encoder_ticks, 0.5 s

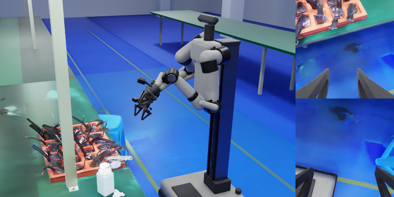R joints 42 49 17 -134 34 46 -4, 367 -286 -85, 56 13 -82, 21 -98 -2, 90. L joints 6 15 -6 -149 35 88 19, 497 111 172, 70 -23 -68, -31 -95 0, 39. Torso joints 607. Base. Camera 1072 1758 834, -33 -88 -34, -94 35 0
2525,2610,2237,527,2438,2568,2005,90,2119,2221,1982,352,2451,3054,2268,39,607,0,0,2048

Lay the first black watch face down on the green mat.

2525,2610,2237,527,2438,2569,2005,89,2118,2221,1982,352,2451,3054,2267,38,607,24,-4,2048
